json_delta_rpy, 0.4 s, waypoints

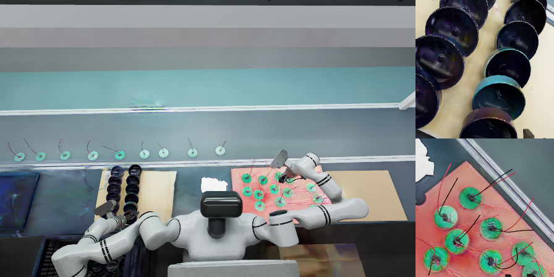R 270 -362 187, 15 -1 -99, 75 -65 12, 24. L 113 410 62, 34 -18 -92, 38 -87 31, 23. Camera -102 48 1338, 46 -2 -89, -2 -100 1

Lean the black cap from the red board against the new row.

{"right": {"position": {"x": -0.2, "y": -0.4, "z": 0.4}, "rotation": {"roll": -0.1, "pitch": 0.0, "yaw": -0.1}, "grip": 0.38}, "left": {"position": {"x": -34.1, "y": -6.0, "z": 65.2}, "rotation": {"roll": -0.5, "pitch": 0.1, "yaw": 0.3}, "grip": 0.38}}
